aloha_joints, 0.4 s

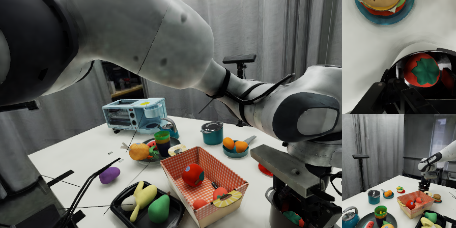R joints -39 54 3 -72 -3 118 -2, 563 -431 59, -13 9 -99, 58 82 0, 59. Camera 186 -465 464, 66 68 -31, 67 -72 -16
[-0.689, 0.948, 0.055, -1.262, -0.044, 2.065, -0.029, 0.66]

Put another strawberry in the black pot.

[-0.674, 0.815, 0.056, -1.256, -0.059, 1.935, -0.019, 0.67]
